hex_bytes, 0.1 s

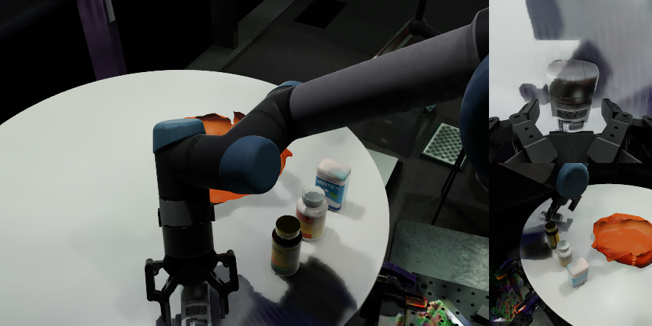R -76 714 455, 7 87 -50, 99 0 14, 75. Camera 736, 0 66 75, 100 0 0

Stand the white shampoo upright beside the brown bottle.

800803810800800800288
